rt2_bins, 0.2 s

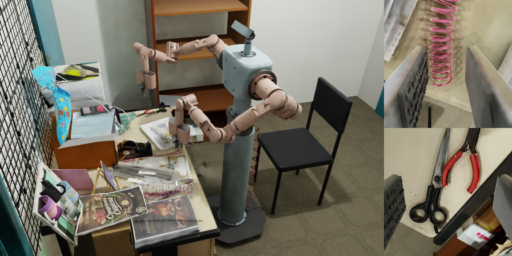R 447 -500 142, -1 0 -100, 50 -86 0, 59. L 383 -31 32, -1 -12 -99, 42 -90 11, 25. Camera 875 1533 1292, -28 -77 -56, -94 34 0

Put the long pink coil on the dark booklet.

0 128 128 128 128 128 128 69 129 128 123 128 127 128 185
